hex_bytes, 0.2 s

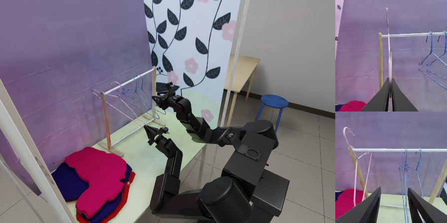R -61 505 888, -80 1 59, 59 -1 80, 42. L -119 658 812, -74 -54 41, 50 -1 87, 4. Base. Camera 942, 0 56 83, 100 0 0

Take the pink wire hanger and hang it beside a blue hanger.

80080080080080080091D8327D16F07958257B7FFF800800800
